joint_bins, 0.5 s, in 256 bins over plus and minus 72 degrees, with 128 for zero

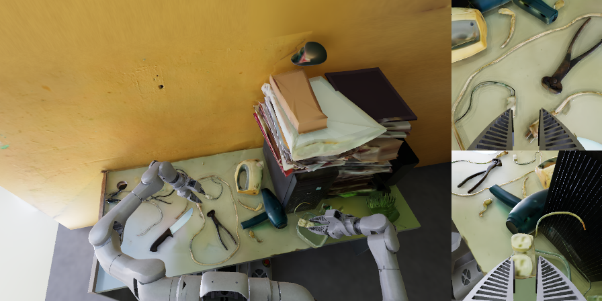R joints -129 -65 62 -111 25 -22 78, 349 -391 139, 28 53 -80, 90 -43 4, 33. L joints 21 61 51 -107 -6 19 -78, 494 147 83, 3 -45 -89, -95 26 -16, 39. Camera -102 -7 1374, 57 2 -82, 4 -100 0

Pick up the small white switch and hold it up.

113 124 137 135 132 129 124 0 87 105 181 171 116 107 128 81
